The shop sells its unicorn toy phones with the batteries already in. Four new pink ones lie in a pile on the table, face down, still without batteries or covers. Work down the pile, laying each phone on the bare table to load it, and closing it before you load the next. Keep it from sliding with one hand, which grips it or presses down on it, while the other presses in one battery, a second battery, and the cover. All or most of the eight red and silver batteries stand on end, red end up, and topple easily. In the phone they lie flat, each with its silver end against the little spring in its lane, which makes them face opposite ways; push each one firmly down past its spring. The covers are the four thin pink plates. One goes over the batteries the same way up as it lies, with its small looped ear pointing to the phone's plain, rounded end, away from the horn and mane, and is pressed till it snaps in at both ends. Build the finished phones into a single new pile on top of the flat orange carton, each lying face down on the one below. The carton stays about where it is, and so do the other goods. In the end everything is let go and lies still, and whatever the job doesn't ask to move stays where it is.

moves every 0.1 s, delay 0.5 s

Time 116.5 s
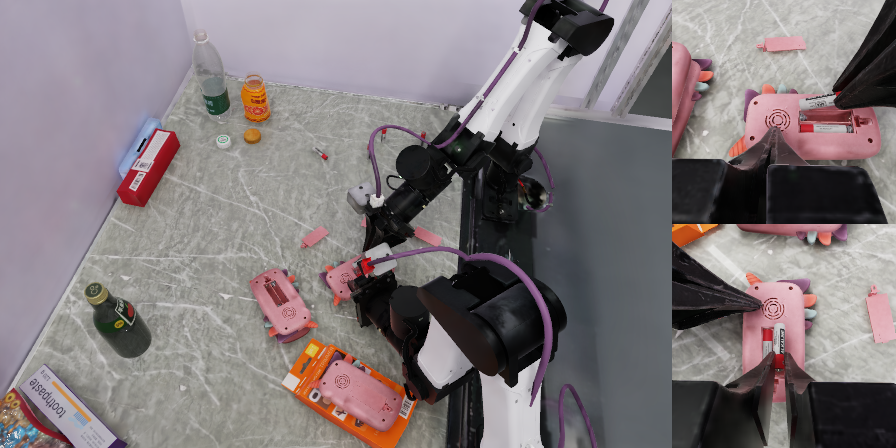C554 R513699377431558457447499585009 L507704367448523582585501553000

L501504499
L501504499
L501504499
L501504499
L501504499
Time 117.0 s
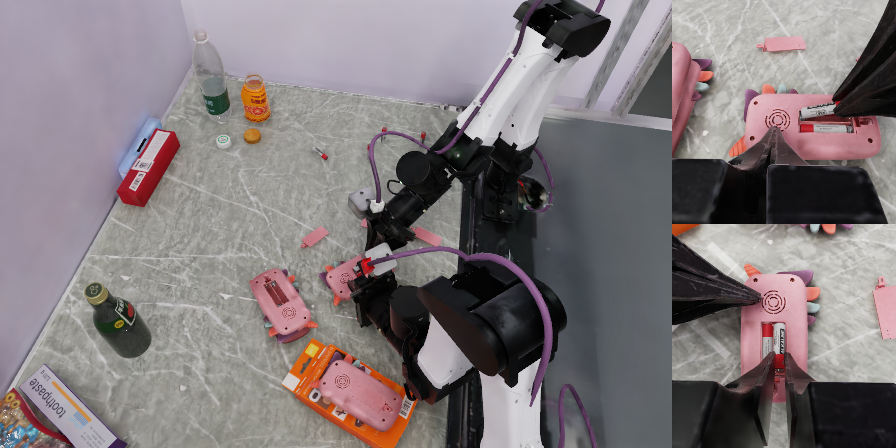C554 R514702377431559458447499585009 L507704367448523582585501553000

L501504499
L501504499
L501504499
L501504499
L501504499
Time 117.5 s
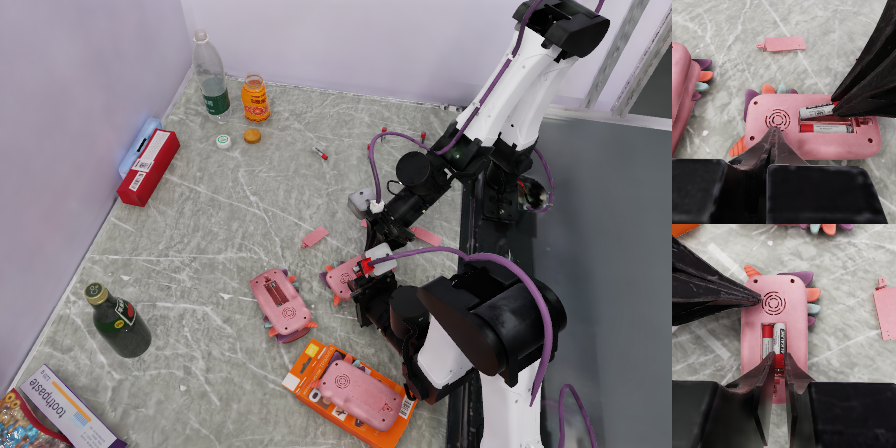C554 R514702377431559458447499585009 L507704367448523582585501553000

L501504499
L501504499
R500500500501500500514 L501504499
R500500500501500500507 L501504499
R500500500501500500506 L501504499
L501504499
L501504499
L501504499
L501504499
R505507505504500494500 L501504499
